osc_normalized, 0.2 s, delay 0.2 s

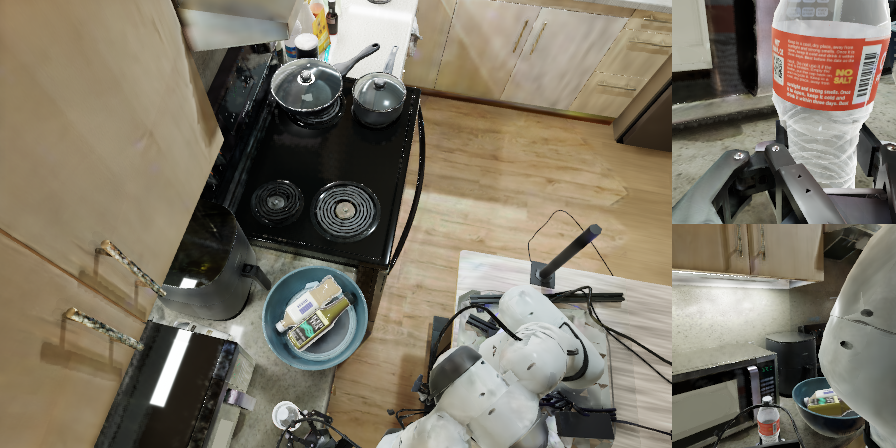R 566 271 21, 88 -46 -9, -46 -89 1, 48. Camera 425 314 1290, 9 -44 -89, -98 -19 -1

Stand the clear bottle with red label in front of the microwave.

[-0.021, 0.004, -0.003, -0.005, 0.003, 0.000, -0.71]
